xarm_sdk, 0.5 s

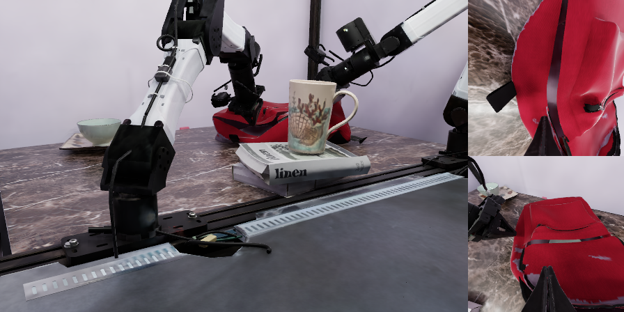R 331 -209 148, 78 33 -52, 39 -92 0, 4. L 399 -61 73, 35 -43 -84, 40 -74 54, 0. Camera -552 563 269, 83 -49 -25, -51 -86 -1
right.set_servo_cartesian([331.1, -209.2, 148.1, -180.0, -58.4, 22.9])
right.set_gripper_position(32)
left.set_servo_cartesian([399.0, -60.5, 73.0, 147.0, -5.0, 31.5])
left.set_gripper_position(0)

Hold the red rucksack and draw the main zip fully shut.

right.set_servo_cartesian([332.9, -208.7, 152.7, -180.0, -60.1, 22.4])
right.set_gripper_position(0)
left.set_servo_cartesian([398.4, -70.4, 47.4, 148.2, -5.2, 31.4])
